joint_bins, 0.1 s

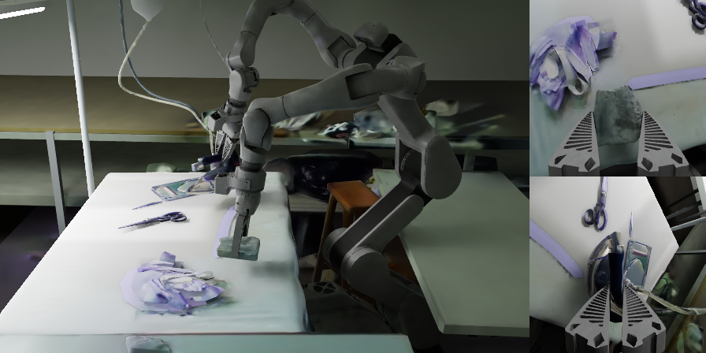R joints 91 -18 -159 -113 162 -40 -41, 447 -298 183, 14 -39 -91, 36 -84 41, 27. L joints -52 44 119 -88 -119 60 18, 538 193 73, 13 -8 -99, -52 -85 0, 106. Camera 991 1617 826, -33 -88 -34, -94 35 0

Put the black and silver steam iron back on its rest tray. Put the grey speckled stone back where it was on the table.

128 121 127 129 126 126 125 0 127 133 129 124 131 127 127 179
